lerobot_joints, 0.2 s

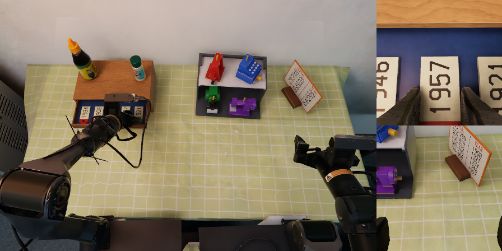R joints -1 32 -28 -8 34 10, 218 -301 243, 82 -4 -57, -6 -100 -1, 83. L joints -11 92 -39 38 4 -48, 365 254 86, 60 -1 -80, 0 -100 1, 29. Camera -13 19 861, 40 2 -91, 2 -100 -1
{"right_j1.pos": -1.0, "right_j2.pos": 31.7, "right_j3.pos": -28.4, "right_j4.pos": -8.4, "right_j5.pos": 34.3, "right_j6.pos": 10.0, "right_grip.pos": 83, "left_j1.pos": -11.0, "left_j2.pos": 92.4, "left_j3.pos": -38.7, "left_j4.pos": 37.9, "left_j5.pos": 3.9, "left_j6.pos": -47.7, "left_grip.pos": 29}

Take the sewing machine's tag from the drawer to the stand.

{"right_j1.pos": -1.0, "right_j2.pos": 31.7, "right_j3.pos": -28.4, "right_j4.pos": -8.4, "right_j5.pos": 34.3, "right_j6.pos": 10.0, "right_grip.pos": 83, "left_j1.pos": -11.8, "left_j2.pos": 89.0, "left_j3.pos": -40.9, "left_j4.pos": 17.0, "left_j5.pos": 10.4, "left_j6.pos": -26.4, "left_grip.pos": 0}
